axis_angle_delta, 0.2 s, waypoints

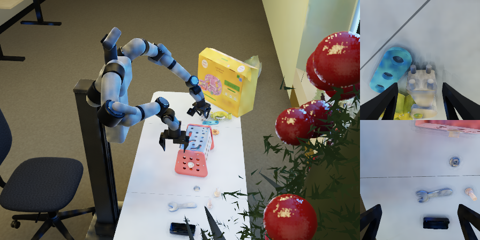R 303 -171 236, -1 1 -100, 100 2 -1, 89. L 404 428 40, 19 11 -97, -76 65 -8, 52. Camera 500 -1527 1342, -10 82 -56, 99 12 0

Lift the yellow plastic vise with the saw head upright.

right position: -0.2 0.2 0.0
left position: 0.1 0.1 -0.5; rotation: -0.44 0.11 0.89 0.1; gripper: 5.2
